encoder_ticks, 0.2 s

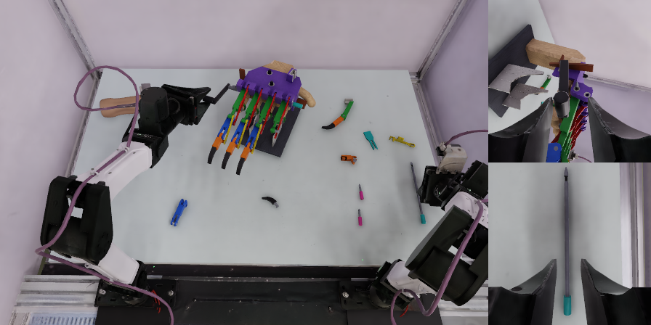R joints -41 78 36 -10 -25 -29, 272 -466 55, 71 -4 -71, -5 -100 1, 25. L joints -12 90 57 15 8 -87, 460 147 226, 89 -34 -30, 28 -11 95, 37. Camera -174 18 958, 51 2 -86, 2 -100 -1
1583,2940,2459,1939,1760,1714,25,1911,3075,2695,2224,2133,1061,37

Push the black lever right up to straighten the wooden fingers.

1583,2940,2459,1939,1760,1714,26,1921,3032,2645,2205,2148,1067,36
